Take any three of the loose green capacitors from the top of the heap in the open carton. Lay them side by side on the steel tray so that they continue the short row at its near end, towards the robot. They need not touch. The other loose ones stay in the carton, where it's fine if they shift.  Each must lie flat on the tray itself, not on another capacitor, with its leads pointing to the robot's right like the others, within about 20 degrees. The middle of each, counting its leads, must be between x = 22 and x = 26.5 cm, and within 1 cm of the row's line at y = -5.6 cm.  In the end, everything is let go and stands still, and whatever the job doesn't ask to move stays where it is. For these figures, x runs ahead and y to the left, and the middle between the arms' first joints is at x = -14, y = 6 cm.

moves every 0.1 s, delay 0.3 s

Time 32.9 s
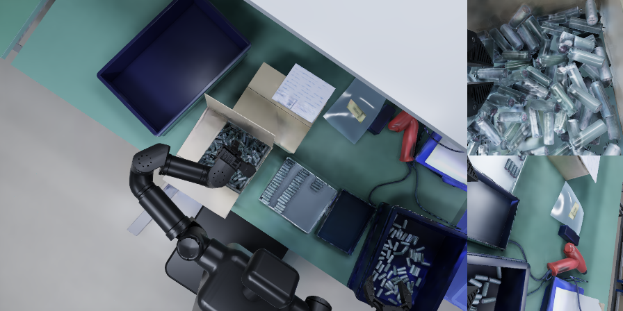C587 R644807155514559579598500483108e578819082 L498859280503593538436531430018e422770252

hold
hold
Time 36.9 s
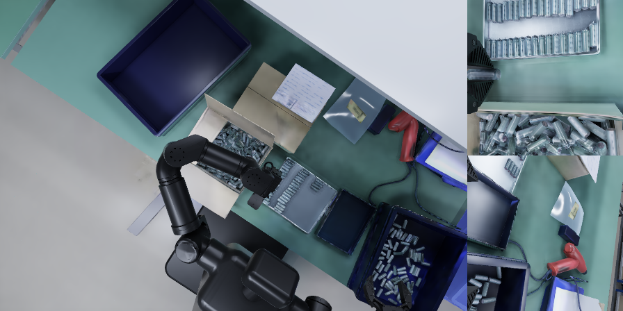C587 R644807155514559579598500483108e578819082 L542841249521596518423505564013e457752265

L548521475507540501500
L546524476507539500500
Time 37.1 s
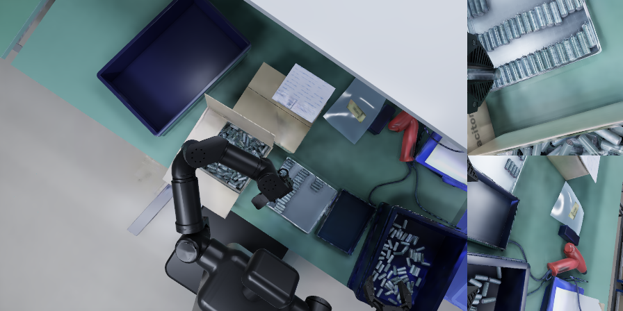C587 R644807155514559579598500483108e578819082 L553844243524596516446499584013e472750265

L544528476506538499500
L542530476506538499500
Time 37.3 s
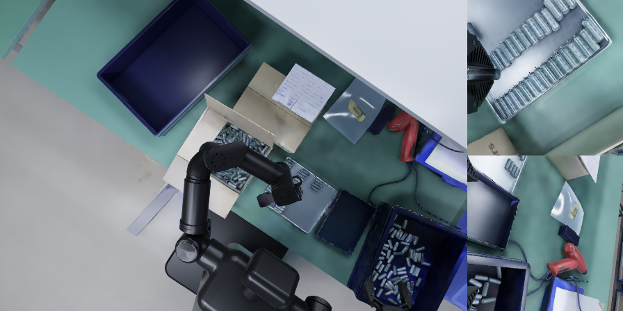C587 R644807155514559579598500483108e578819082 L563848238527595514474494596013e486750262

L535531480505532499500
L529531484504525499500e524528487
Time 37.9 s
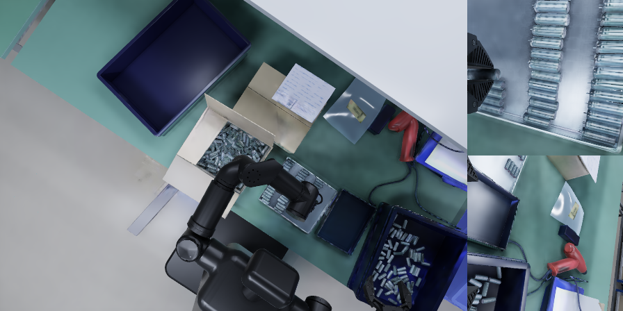C587 R644807155514559579598500483108e578819082 L588866227537593502544481587013e511759252

L502505500e498512502
L499503501e497511502
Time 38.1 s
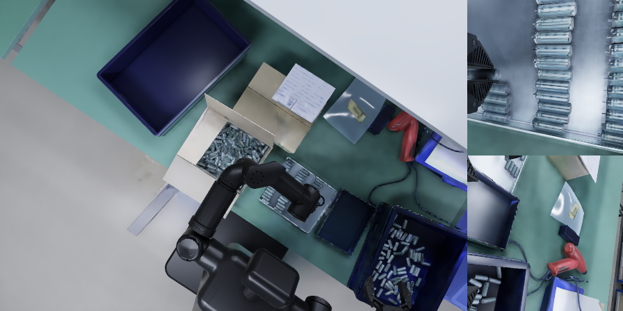C587 R644807155514559579598500483108e578819082 L591870225537593500550480584013e513762250

L499501498
hold
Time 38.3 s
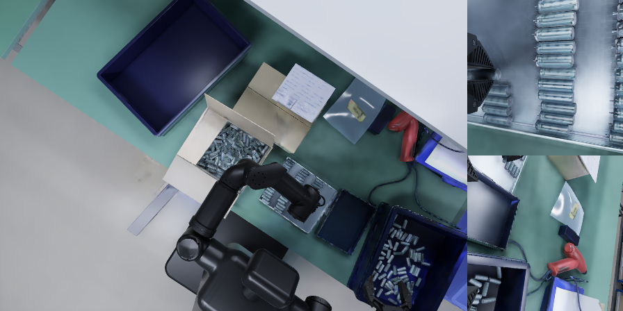C587 R644807155514559579598500483108e578819082 L592871225537593500553479583013e514763250

hold
hold
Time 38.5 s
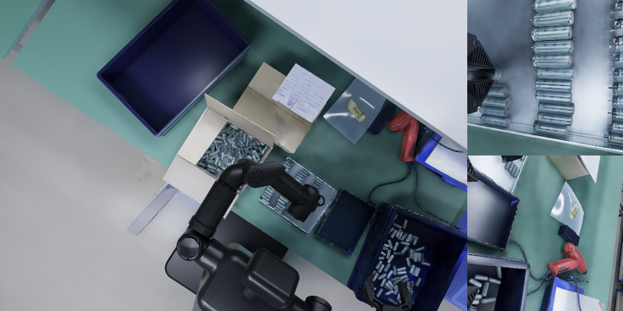C587 R644807155514559579598500483108e578819082 L592872224537593499553480583013e513765250

L500503502501499501500
L501507503
L502508502
L500508503e498516500
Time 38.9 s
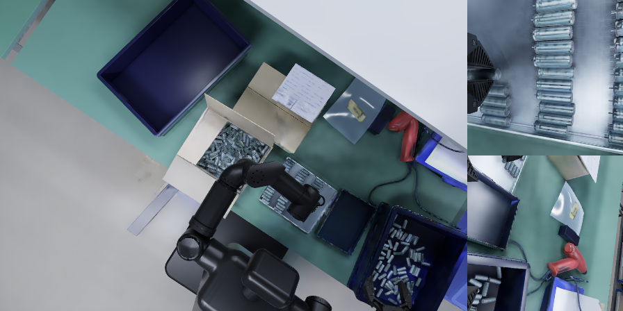C587 R644807155514559579598500483108e578819082 L592872225537593499552480583013e513766250

L500506501e497517501
L499505497
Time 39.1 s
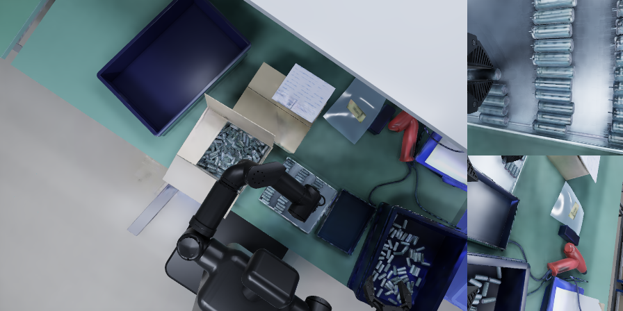C587 R644807155514559579598500483108e578819082 L593873225537593500552479583013e514767250

L501502498
hold
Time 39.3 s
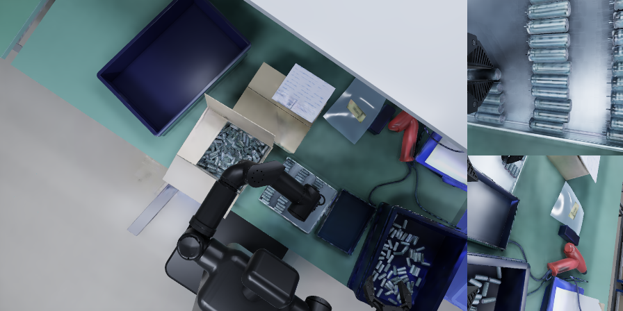C587 R644807155514559579598500483108e578819082 L593874226537593501552479583013e513769250

Le498508500
Le498508500
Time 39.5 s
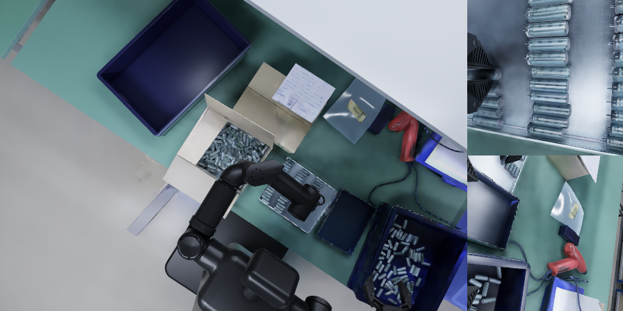C587 R644807155514559579598500483108e578819082 L593875226536593500552479583013e513771250

L499500498500499500514
L499499499500500500505
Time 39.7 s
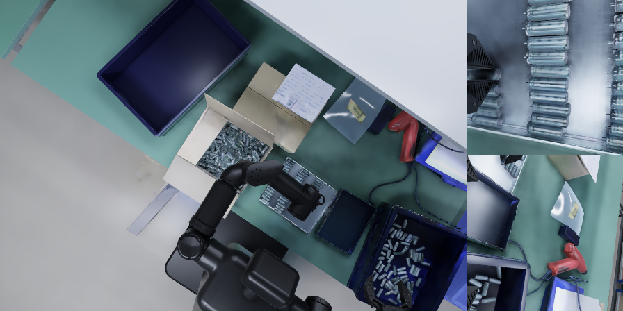C587 R644807155514559579598500483108e578819082 L593875226537593500552479583013e513771250

L500498500
L500496501e497508501
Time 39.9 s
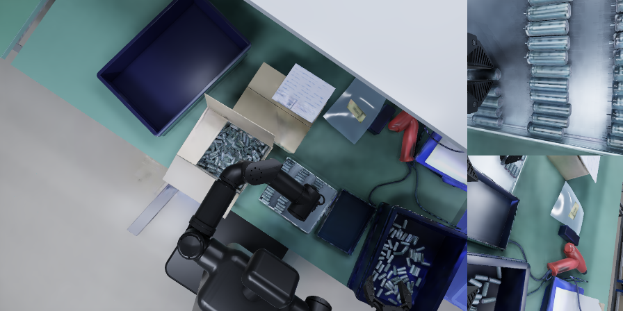C587 R644807155514559579598500483108e578819082 L593875226537593500552479583014e512773250

L499492501e496507502
L499490498
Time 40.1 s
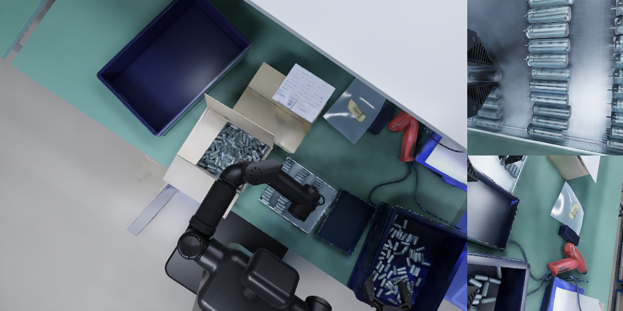C587 R644807155514559579598500483108e578819082 L593875225536593500552480583019e512773250

L500493498
L500497501
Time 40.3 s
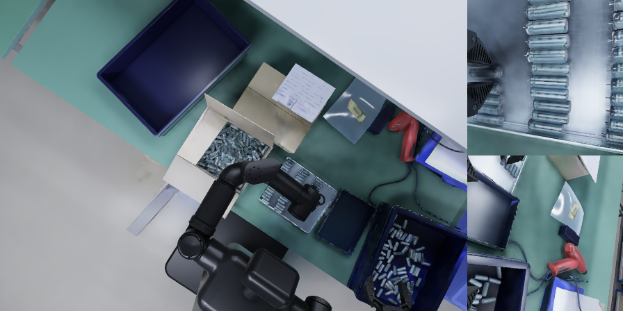C587 R644807155514559579598500483108e578819082 L593874226536593501552479583018e512773251

hold
hold
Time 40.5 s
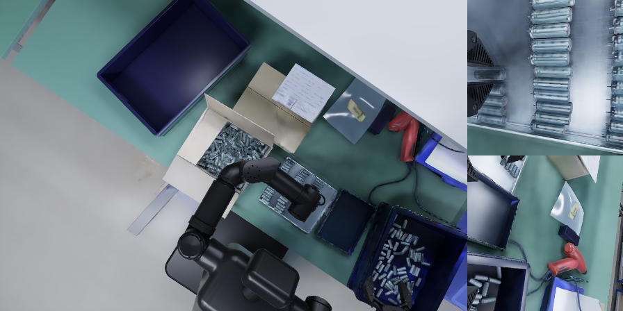C587 R644807155514559579598500483108e578819082 L592873225536593500552480583018e511774251

hold
hold
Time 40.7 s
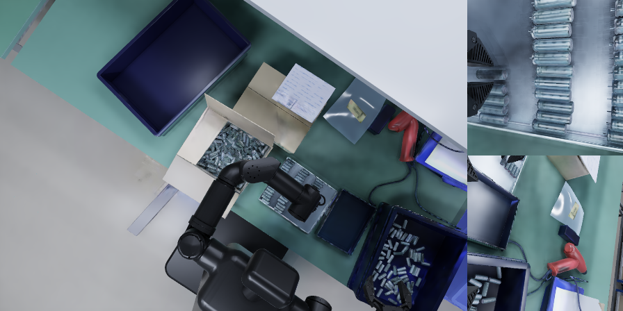C587 R644807155514559579598500483108e578819082 L592872225536593500552480583018e511773251

hold
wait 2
L496496501501499501500
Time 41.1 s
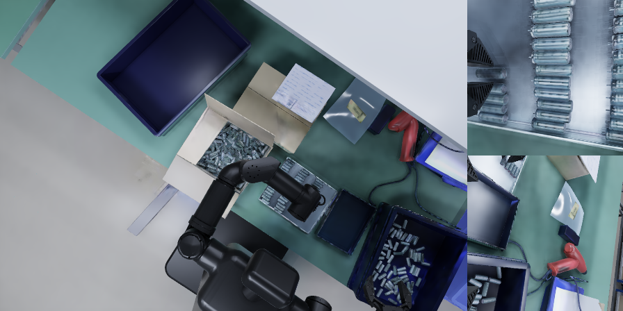C587 R644807155514559579598500483108e578819082 L592872226536593500552480583018e511773251

L493492502501498501500
L485482505501496502500
L478475508501494503500
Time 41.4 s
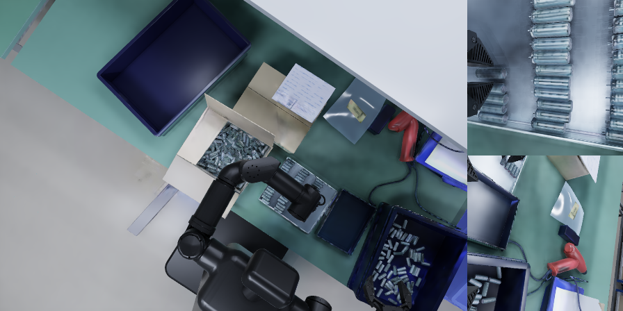C587 R644807155514559579598500483108e578819082 L592872226536593501552479583018e511773251

L470467512502491505500
L462464516503489507500
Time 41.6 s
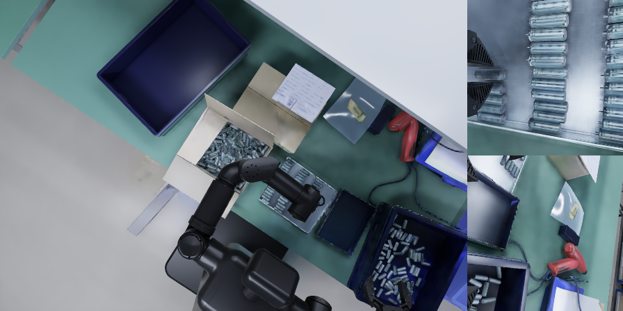C587 R644807155514559579598500483108e578819082 L589870226535594502550480584018e510773252

L459462519503487507500
L456463520503486508500
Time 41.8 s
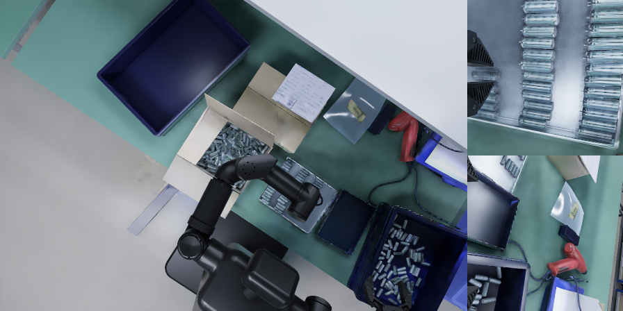C587 R644807155514559579598500483108e578819082 L583865228531595505546481587018e508770254

L454467524503486509500
L451472526503486509500e478458507
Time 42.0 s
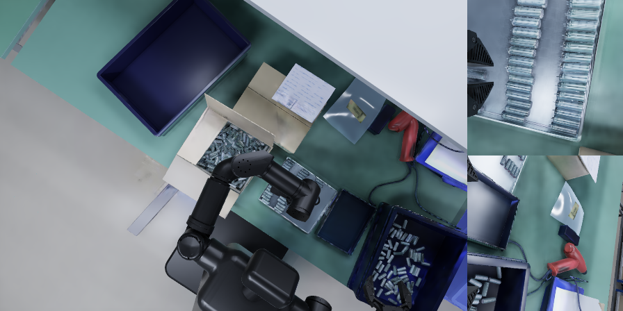C587 R644807155514559579598500483108e578819082 L574857231525596509539482590018e505766256

L448478527503485509500e473462506
L446480528503485510500
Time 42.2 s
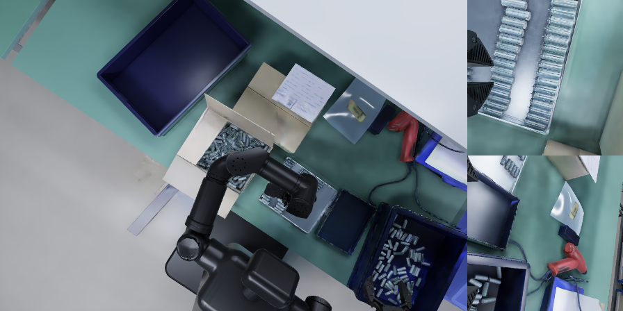C587 R644807155514559579598500483108e578819082 L565850234517598512531483594018e501760258

L444484527501485510500
L444485527501485509500
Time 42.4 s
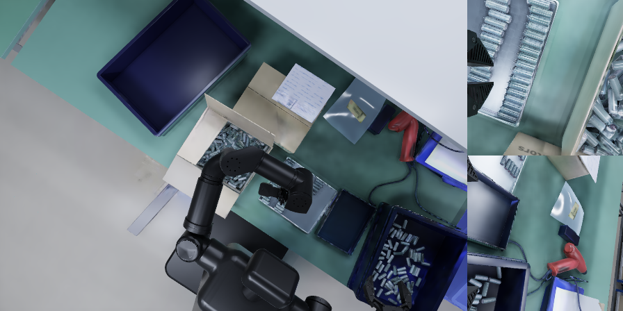C587 R644807155514559579598500483108e578819082 L554845239509599514522484596018e496752260

L443489527500485510500
L443491526499485510500
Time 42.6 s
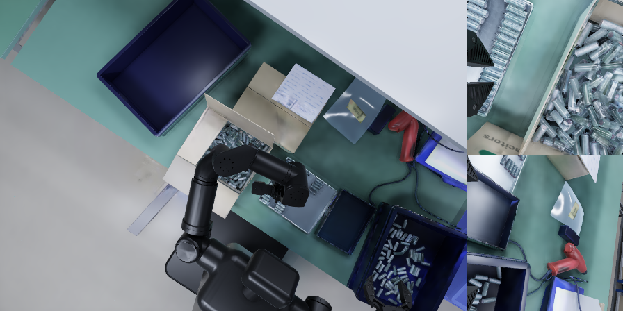C587 R644807155514559579598500483108e578819082 L543841244500599516512484598018e490746261

L442498525498484510500
L442503525498484510500
